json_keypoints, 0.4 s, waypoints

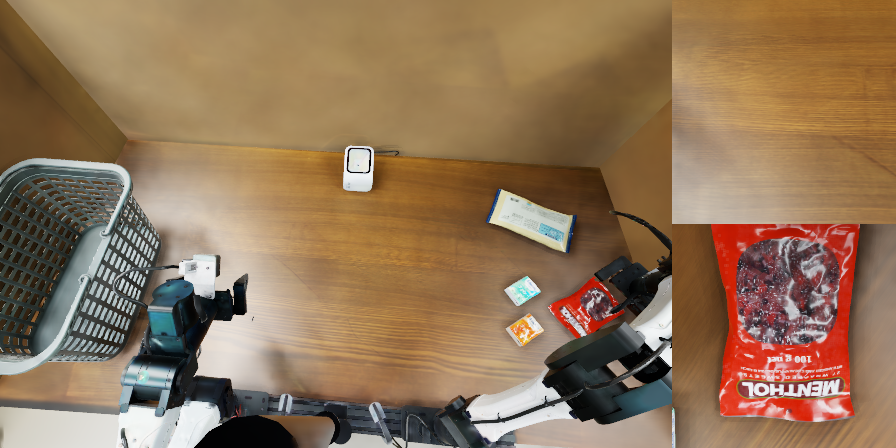R 278 -604 170, 17 -24 -96, -83 -56 -1, 106. L 232 258 221, 82 3 -58, 3 -100 -1, 106. Camera 16 -3 900, 47 4 -88, 8 -100 0
{"right": {"points": [256.8, -575.4, 284.7, 329.9, -568.3, 170.7, 225.6, -639.7, 169.5]}, "left": {"points": [133.6, 253.9, 290.1, 233.7, 194.9, 220.4, 229.4, 320.5, 221.2]}}

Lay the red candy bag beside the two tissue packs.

{"right": {"points": [255.2, -575.5, 267.4, 325.2, -562.5, 151.8, 220.9, -634.7, 150.2]}, "left": {"points": [133.7, 254.0, 290.2, 233.6, 194.3, 220.4, 229.4, 321.2, 221.3]}}
